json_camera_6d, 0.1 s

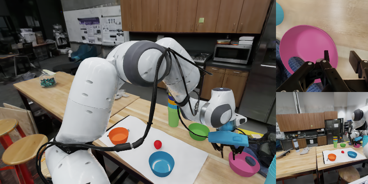R 426 303 698, 25 93 28, -82 5 57, 41. Camera 647, -4 -90 -43
{"arm": {"position": [0.426, 0.303, 0.698], "rotation": [-0.510, 0.371, -0.776, -0.823, 0.052, 0.566], "gripper": 0.041}}

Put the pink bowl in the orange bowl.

{"arm": {"position": [0.433, 0.305, 0.705], "rotation": [-0.512, 0.392, -0.765, -0.818, 0.051, 0.573], "gripper": 0.042}}
